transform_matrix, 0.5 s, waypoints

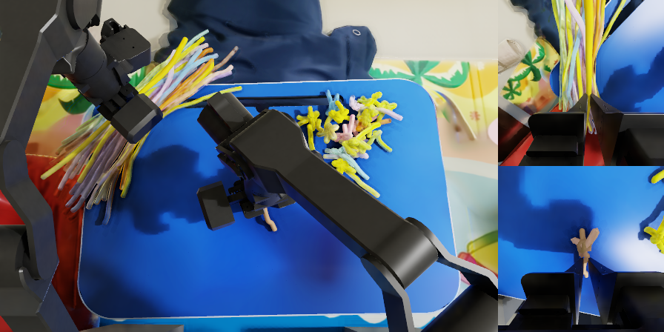R 270 2 30, -5 1 -100, 34 -94 -2, 6. L 409 227 85, 0 -4 -100, -69 -72 3, 2. Camera 130 9 708, 28 2 -96, 1 -100 -2
right matrix: 0.941 0.336 -0.049 0.270 0.336 -0.942 0.008 0.002 -0.043 -0.024 -0.999 0.030; gripper: 0.006
left matrix: 0.722 -0.692 -0.001 0.409 -0.691 -0.722 -0.040 0.227 0.027 0.030 -0.999 0.085; gripper: 0.002

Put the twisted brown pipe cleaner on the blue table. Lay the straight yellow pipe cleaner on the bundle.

right matrix: 0.944 0.326 -0.051 0.270 0.327 -0.945 0.010 0.002 -0.045 -0.026 -0.999 0.033; gripper: 0.040
left matrix: 0.724 -0.690 0.001 0.408 -0.690 -0.723 -0.037 0.226 0.026 0.026 -0.999 0.071; gripper: 0.000
